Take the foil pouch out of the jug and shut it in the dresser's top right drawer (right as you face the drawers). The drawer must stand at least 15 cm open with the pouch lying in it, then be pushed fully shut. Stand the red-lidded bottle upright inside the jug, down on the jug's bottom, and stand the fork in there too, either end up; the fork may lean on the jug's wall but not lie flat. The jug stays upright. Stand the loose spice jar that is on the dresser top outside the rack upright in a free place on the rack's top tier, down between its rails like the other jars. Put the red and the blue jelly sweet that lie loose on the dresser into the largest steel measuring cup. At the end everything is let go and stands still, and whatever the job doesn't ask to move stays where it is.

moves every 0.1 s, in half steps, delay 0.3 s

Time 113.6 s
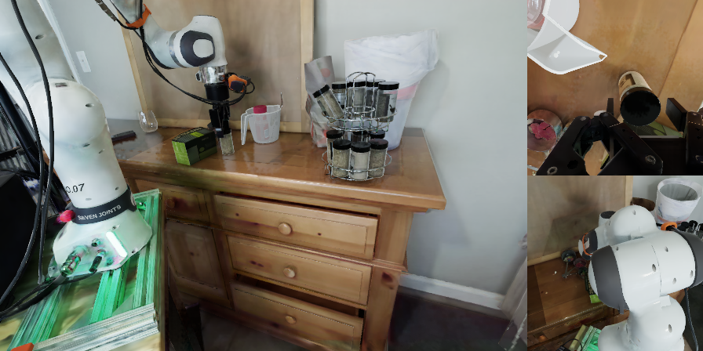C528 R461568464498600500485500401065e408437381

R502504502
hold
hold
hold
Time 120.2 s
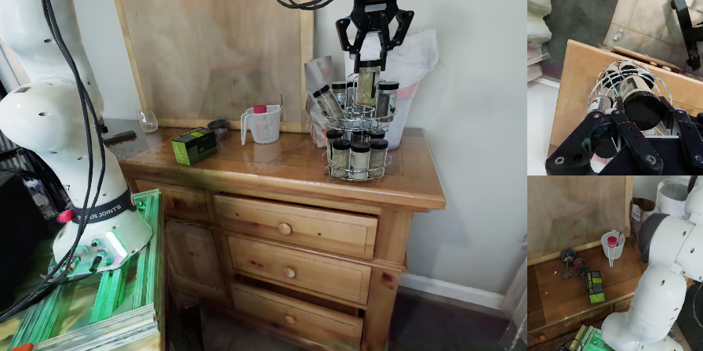C528 R557518391500600500400500510045e437444377

R498510500
R498522500
R498532500
R498540500
R500546500
R502546500
R500548500
R500548500
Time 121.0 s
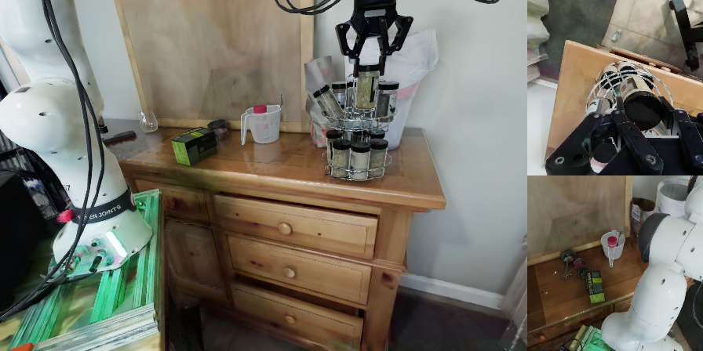C528 R556522391499600500400499510045e438444377

R500550500
R500550500
R498542498
R498530498
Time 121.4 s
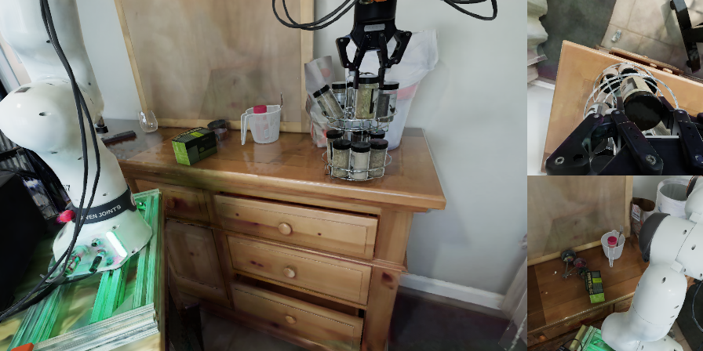C528 R557528391499600500400499510045e439445377

R498516498502500498516
R498508498502500498516
R498506498501500496516
R498506498502498498510
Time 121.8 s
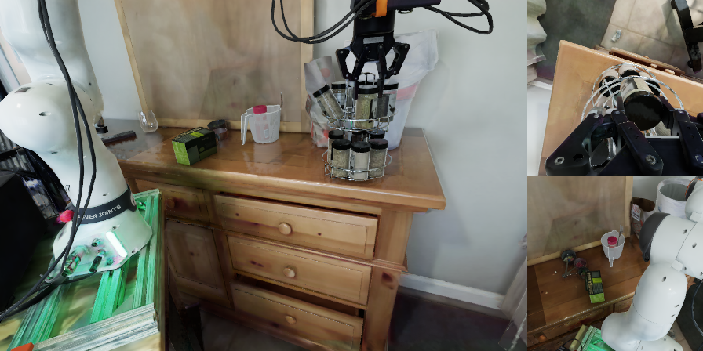C528 R557532391498600500401498510045e439445378

R496504499
R494500499
R494498499
R496496499
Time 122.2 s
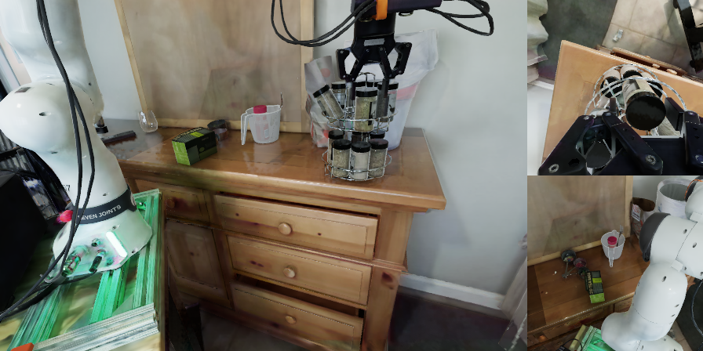C528 R557533391499600500401499510061e439445377

R496496501
hold
hold
hold
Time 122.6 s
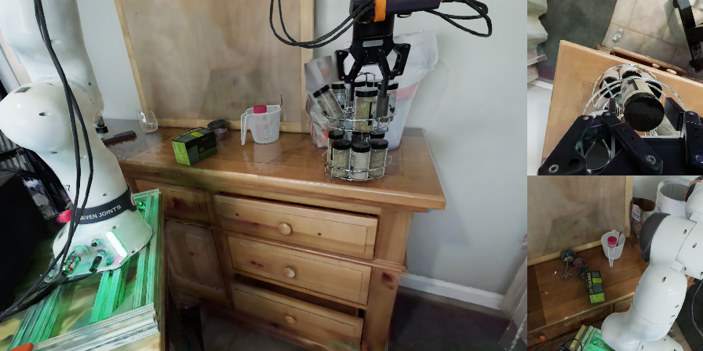C528 R557533391499600500401499510061e439445377

hold
hold
hold
R502476500
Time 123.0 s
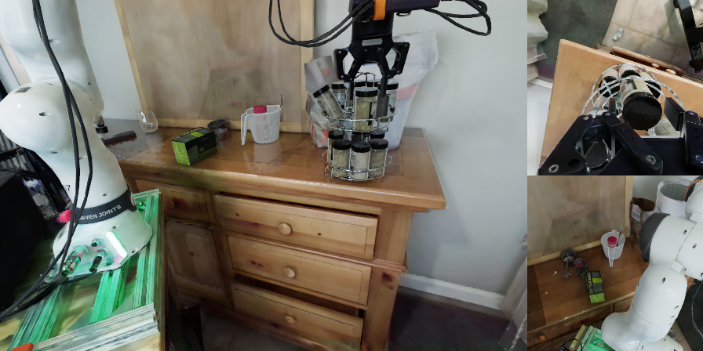C528 R556533391500600500400500509061e438444377

R502452500
R498420492
R493396487
R485386466
R477388450
R478408443
R479428447
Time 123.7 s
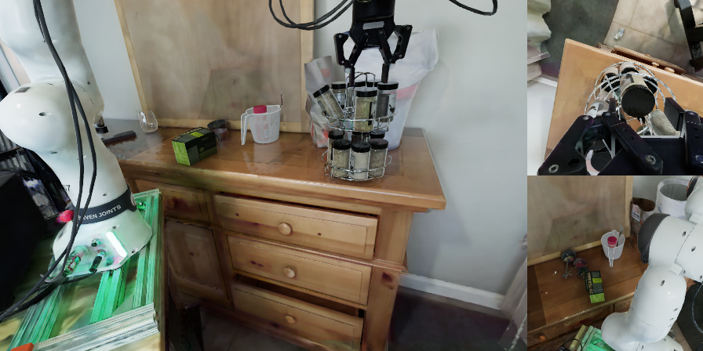C528 R556521390501600501400501509061e435443376

R486458464
R494478479495502503500
R498492490495502505500
R498498492495500505500
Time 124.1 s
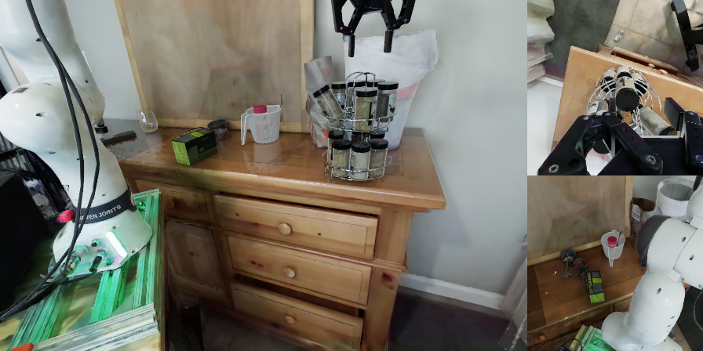C528 R553509383502600502400501509061e431442374

R500498492495500505500
R501498494495500503500
R503496493
R505498493
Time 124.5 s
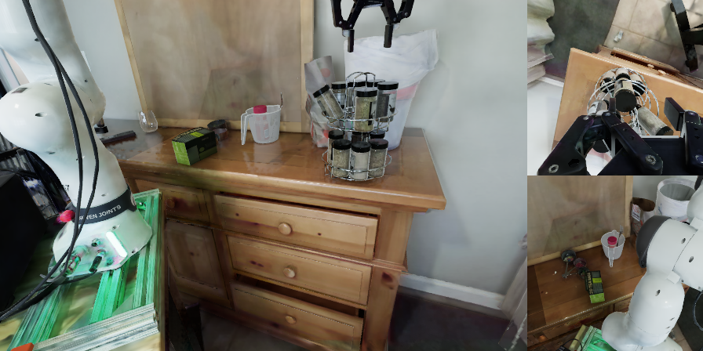C528 R552508383501600502400501509061e431441374

R507498494
R506502499
R506502499
hold
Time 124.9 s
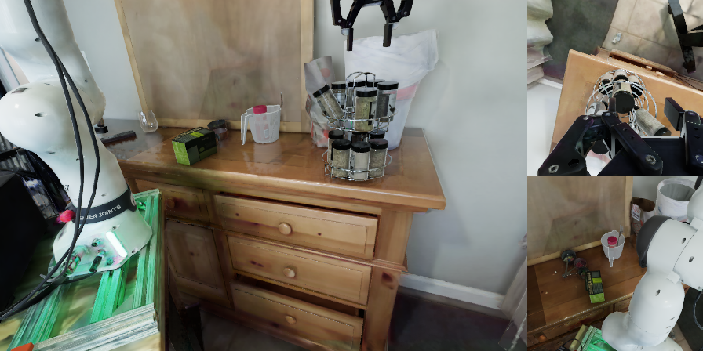C528 R552507382500600501400500509061e431441374

hold
hold
hold
hold
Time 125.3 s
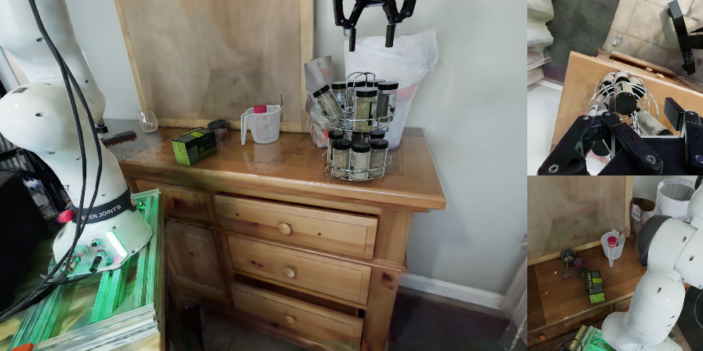C528 R553508382500600500400500509061e432442374

hold
hold
hold
hold
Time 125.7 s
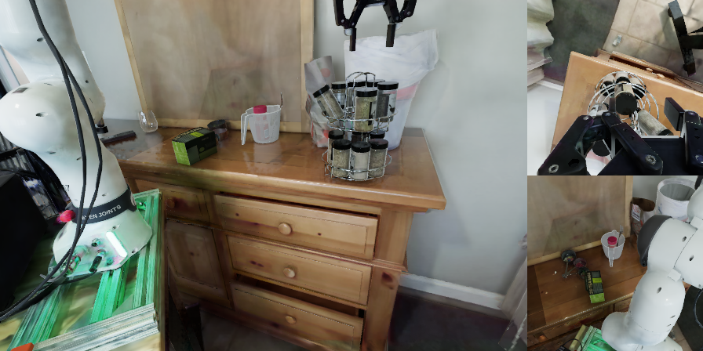C528 R553508382500600500400500509061e432442374

hold
hold
hold
hold
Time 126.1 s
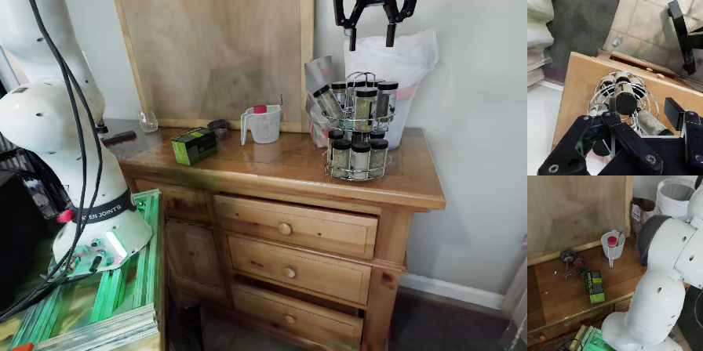C528 R553508382500600500400500509061e432442374

hold
hold
hold
hold
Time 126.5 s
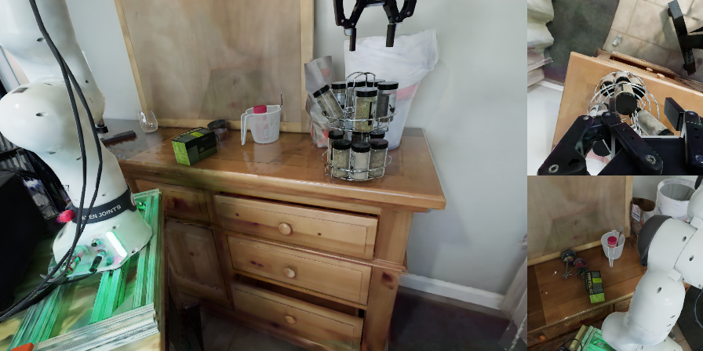C528 R553508382500600500400500509061e432442374

hold
hold
hold
hold
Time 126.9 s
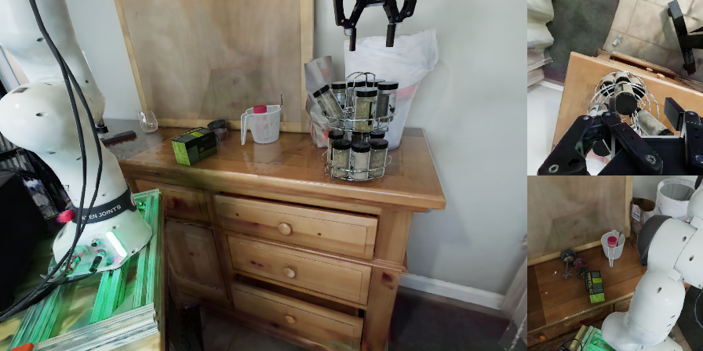C528 R553508382500600500400500509061e432442374

done
